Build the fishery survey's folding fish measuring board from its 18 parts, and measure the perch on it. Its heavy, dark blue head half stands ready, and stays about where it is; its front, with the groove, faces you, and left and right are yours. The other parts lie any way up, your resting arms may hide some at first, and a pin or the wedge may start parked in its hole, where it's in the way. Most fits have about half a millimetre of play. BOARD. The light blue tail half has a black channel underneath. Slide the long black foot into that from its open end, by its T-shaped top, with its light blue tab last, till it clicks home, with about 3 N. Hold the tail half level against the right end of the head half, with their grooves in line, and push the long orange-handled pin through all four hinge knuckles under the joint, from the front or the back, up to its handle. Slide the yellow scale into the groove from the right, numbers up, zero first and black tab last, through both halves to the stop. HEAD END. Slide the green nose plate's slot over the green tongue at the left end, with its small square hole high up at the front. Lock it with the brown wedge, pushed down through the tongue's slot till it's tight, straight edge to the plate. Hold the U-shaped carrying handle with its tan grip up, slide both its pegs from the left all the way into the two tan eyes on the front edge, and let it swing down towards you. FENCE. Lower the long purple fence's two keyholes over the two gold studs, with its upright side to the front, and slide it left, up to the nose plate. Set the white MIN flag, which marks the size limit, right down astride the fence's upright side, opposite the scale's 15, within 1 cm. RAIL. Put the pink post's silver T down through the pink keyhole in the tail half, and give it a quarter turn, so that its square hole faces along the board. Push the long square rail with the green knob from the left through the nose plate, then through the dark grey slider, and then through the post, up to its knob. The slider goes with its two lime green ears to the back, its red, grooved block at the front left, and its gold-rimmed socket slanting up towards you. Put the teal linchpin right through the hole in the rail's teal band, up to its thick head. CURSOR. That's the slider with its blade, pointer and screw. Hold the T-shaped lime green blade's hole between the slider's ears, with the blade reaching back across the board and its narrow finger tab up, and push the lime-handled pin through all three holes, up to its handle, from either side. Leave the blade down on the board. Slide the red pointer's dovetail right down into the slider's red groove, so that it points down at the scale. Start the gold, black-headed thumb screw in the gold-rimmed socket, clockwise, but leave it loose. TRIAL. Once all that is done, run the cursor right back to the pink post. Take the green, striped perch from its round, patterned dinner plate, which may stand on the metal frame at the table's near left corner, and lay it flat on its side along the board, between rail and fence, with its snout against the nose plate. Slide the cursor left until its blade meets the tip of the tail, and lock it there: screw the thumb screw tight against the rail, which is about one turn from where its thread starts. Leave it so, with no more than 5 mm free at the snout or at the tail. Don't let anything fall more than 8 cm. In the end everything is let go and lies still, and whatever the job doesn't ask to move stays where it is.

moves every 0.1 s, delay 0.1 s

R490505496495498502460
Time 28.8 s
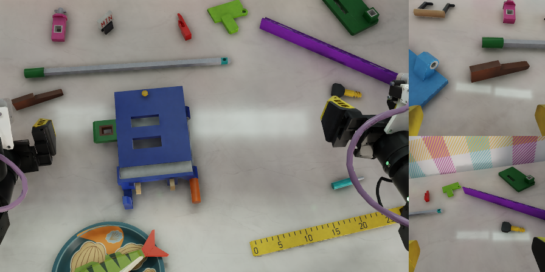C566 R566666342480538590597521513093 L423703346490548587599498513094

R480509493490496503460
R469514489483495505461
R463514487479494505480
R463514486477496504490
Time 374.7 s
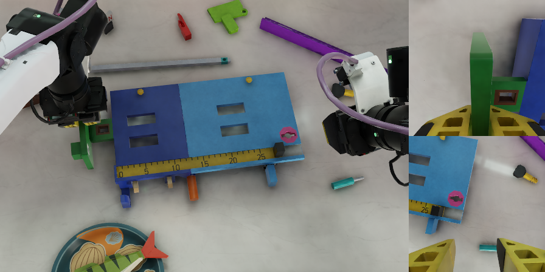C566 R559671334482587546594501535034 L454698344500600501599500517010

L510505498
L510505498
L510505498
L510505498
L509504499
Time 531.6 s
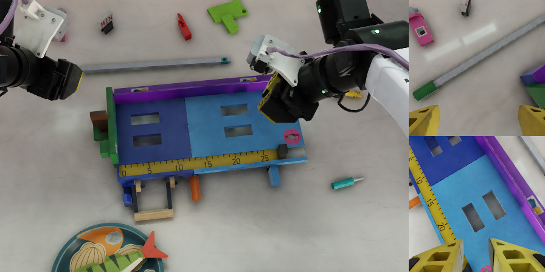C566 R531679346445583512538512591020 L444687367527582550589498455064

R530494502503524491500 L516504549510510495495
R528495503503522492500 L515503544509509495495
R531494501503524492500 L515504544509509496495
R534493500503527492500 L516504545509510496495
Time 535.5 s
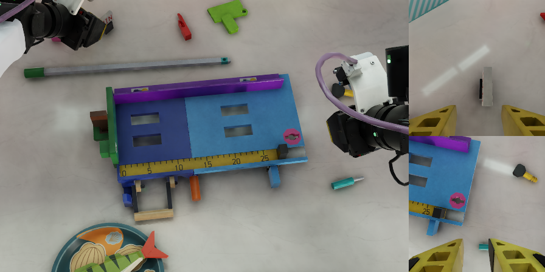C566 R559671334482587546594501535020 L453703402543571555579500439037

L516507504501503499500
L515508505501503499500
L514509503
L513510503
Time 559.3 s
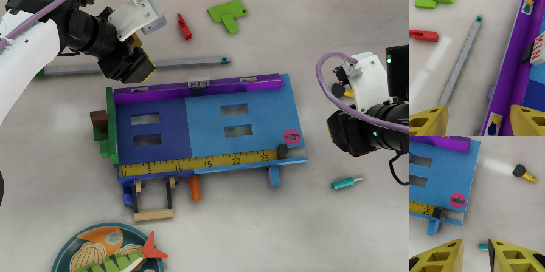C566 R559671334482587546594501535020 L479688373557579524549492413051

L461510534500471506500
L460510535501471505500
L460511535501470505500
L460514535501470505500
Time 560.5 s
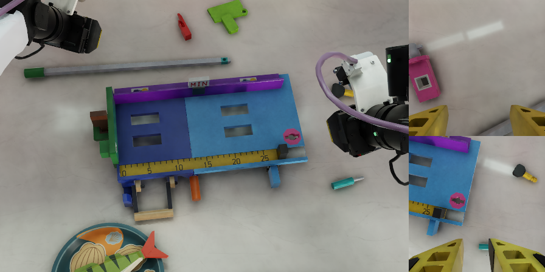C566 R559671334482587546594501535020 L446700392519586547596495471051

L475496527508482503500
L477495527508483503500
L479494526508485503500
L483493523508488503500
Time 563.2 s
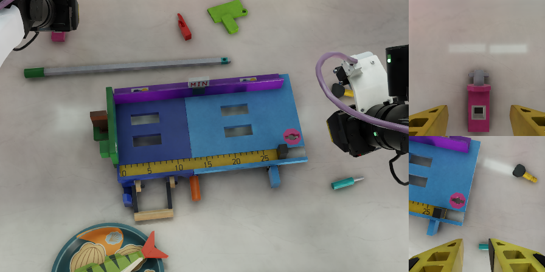C566 R559671334482587546594501535020 L434702404499582558600500501051

L500516509
L500512511
L500506508
L500505507
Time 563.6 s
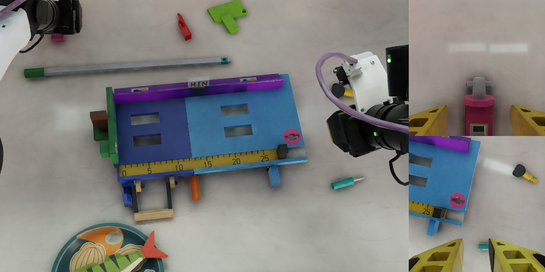C566 R559671334482587546594501535020 L434708407499582557600500501051

L501506505
L501506506
L501508504
L501508503
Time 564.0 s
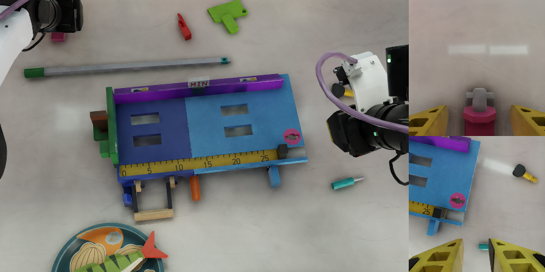C566 R559671334482587546594501535020 L434710409499581558600500501051

L500507503
L500508503
L501506502
L500505500
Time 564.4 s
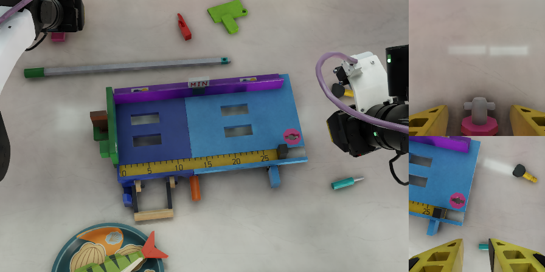C566 R559671334482587546594501535020 L434712411499581559600500501051

L500503498
L500502497
L500502497
L501502497
L501502497
L501502497
L501502496
L501502496
L500502497
L500502497
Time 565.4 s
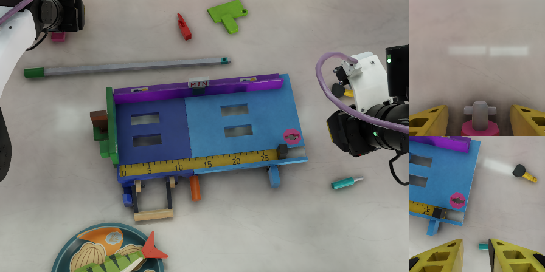C566 R559671334482587546594501535020 L434713411499581559600500501051

L500501498
hold
hold
hold
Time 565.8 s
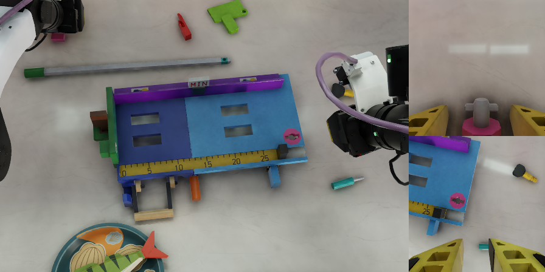C566 R559671334482587546594501535020 L434713411499582558600501501051

L501500500500501500460
L501500500500501500460
L501500500500500500468
L501500500501500500474
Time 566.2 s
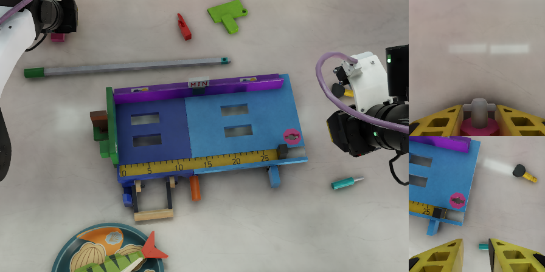C566 R559671334482587546594501535020 L434713411499582558600501501026

L501500500501500500474
L501500500501500500474
hold
hold
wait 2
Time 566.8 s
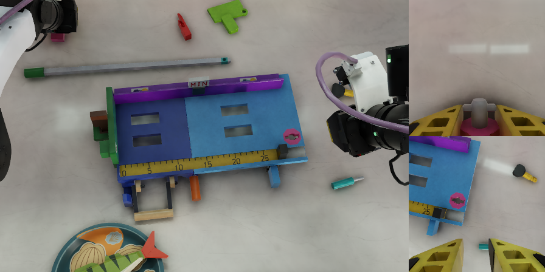C566 R559671334482587546594501535020 L434713411499582558600501501026

L500490500
L500480500
L500465500
L500451499
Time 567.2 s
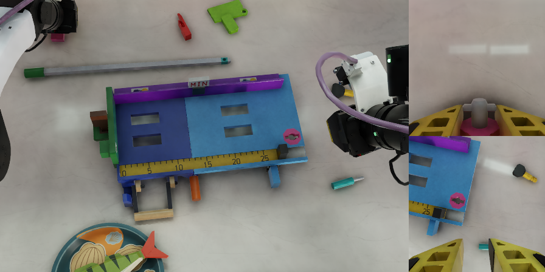C566 R559671334482587546594501535020 L434713410499582558600501501026

L500453501
L500468499
L500484495
L500487495
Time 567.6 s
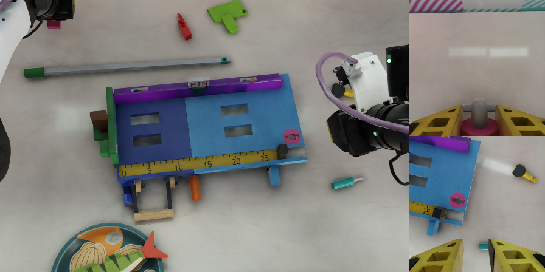C566 R559671334482587546594501535020 L434704412499581559600501501026

L500485498
L500483500
L500484501
L500487502
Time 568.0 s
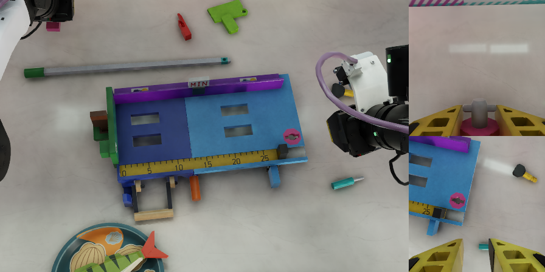C566 R559671334482587546594501535020 L434703411499582557600501501026

L500493500
L500495500
L500497500
L500497500
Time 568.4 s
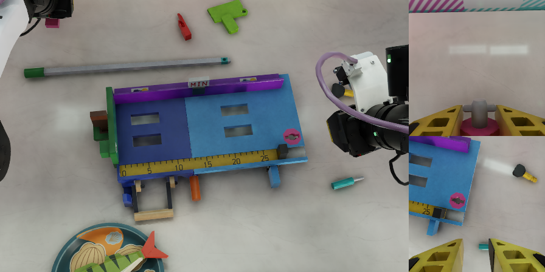C566 R559671334482587546594501535020 L434702411499582558600501501026

L500497501
L500497501
L500497501
L500497501
L500497501
L500497501
L500497501
L500497501
R489497499501498497524 L510494493499500496490
R479494497502495494524 L521491484498501491490
R467489496504494490512 L529487474496500486490
R462485496505494488500 L534484469496499482490
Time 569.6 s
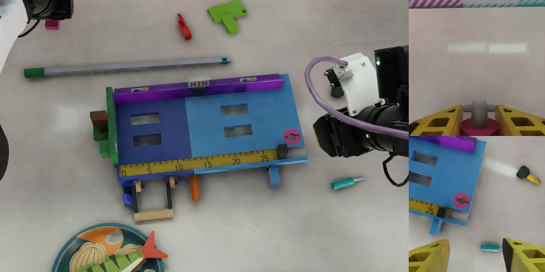C566 R555671333483587546592498539043 L434701408501583556600499500026

R468485497505496488500 L537483474497499482490
R472487498505498487500 L540486474497499481490
R472490497505499486500 L541490474496498481490
R468488496506498485500 L540493470493498480490
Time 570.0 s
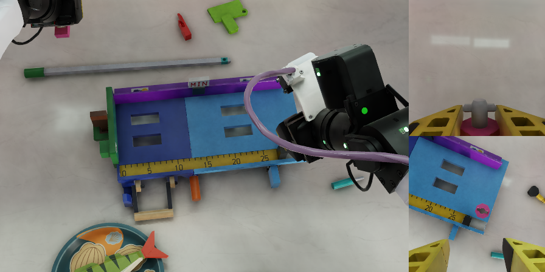C566 R541666332487586550586486548043 L442694399512584552599485502026

R467487496508497486500 L540491470493497480490
R469486497510498486500 L540489469492497480490
R470486497510498486500 L539489467491497481490
R468485498511498487500 L540489465490497481490
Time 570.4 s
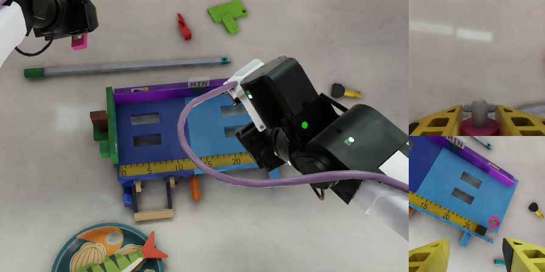C566 R527663329492583555579472554043 L452690390524585548595469506026

R467484499513498488500 L540491462487497481490
R471485499513498489500 L538494461486497482490
R474486500513498490500 L538495460484497482490
R475486501513499491500 L537496456482497483490
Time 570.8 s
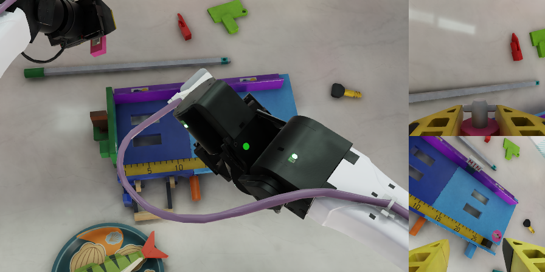C566 R514659327494577564571459557043 L462684382536582543589455510026

R476486501512499492500 L535497457482498484490
R477486501512499493500 L536496455481498484490
R479487502512499494500 L536496454480498484490
R482488502511499495500 L534497456480498485490
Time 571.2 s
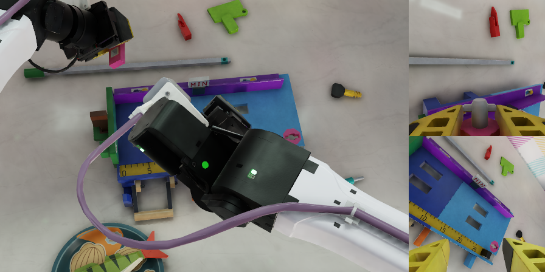C566 R505656326495571570566449556043 L472680373547581535582445517026

R483488503510499496500 L534497455478498486490
R483488504510498497500 L534496454477497486490
R484488504510499497500 L532497455478497487490
R488490504508499498500 L532496453477498488490
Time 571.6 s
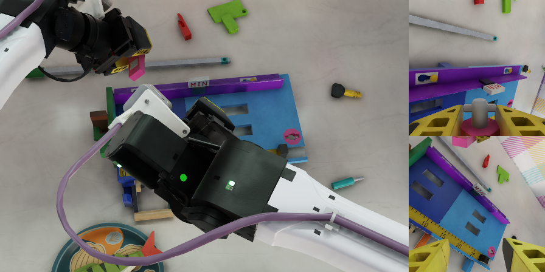C566 R500655325496567574562444554043 L481676364557578526574438527026

R491491505507500499500 L531496456478498489490
R495492505505501500500 L527497460479498490490
R495492504505501500500 L523500463480498492490
R495493504504501500500 L519501467481499493490
